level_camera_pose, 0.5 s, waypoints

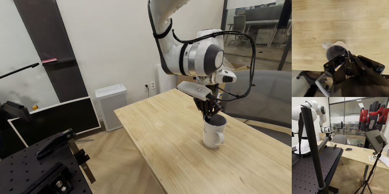R 216 395 488, 3 100 -6, -46 7 89, 6. Camera 502, -5 47 88, 99 11 0
R554599372503600494454507589006

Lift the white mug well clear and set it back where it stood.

R554584372503600494454507589000
